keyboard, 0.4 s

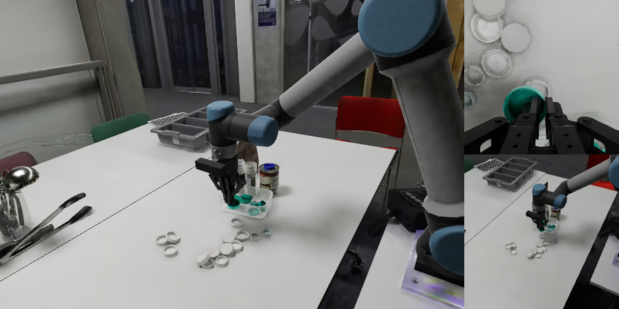R -41 504 798, 1 100 5, -80 -2 60, 6. Camera 617, -3 41 91, 100 6 0

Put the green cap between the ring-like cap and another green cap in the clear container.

> d2 r1 w2 x5
